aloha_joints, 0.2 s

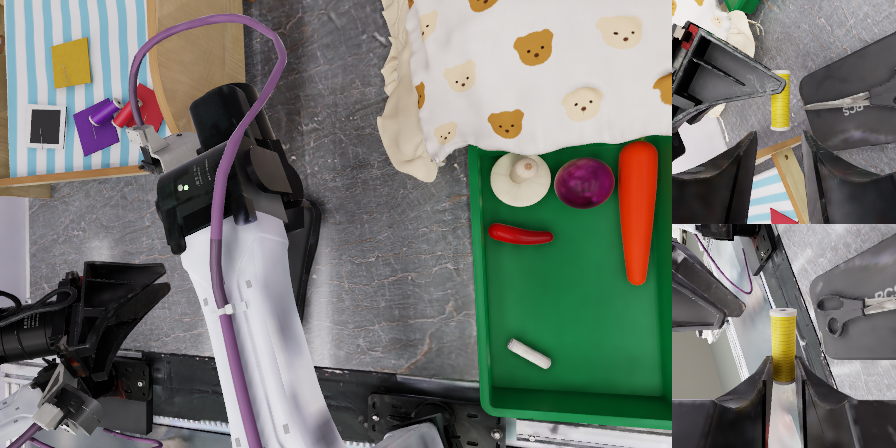R joints 22 107 97 -79 -58 -20, 242 -56 224, -32 79 -52, 51 -31 -80, 18. L joints -46 74 68 -34 29 77, 224 -1 257, 11 -82 -56, -65 37 -67, 35. Camera 301 -349 675, -1 29 -96, 1 -96 -29
[-0.805, 1.292, 1.184, -0.599, 0.505, 1.340, 0.41, 0.383, 1.867, 1.692, -1.374, -1.018, -0.343, 0.20]

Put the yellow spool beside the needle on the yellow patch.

[-0.805, 1.292, 1.184, -0.599, 0.505, 1.340, 0.42, 0.379, 1.857, 1.689, -1.365, -1.015, -0.335, 0.04]
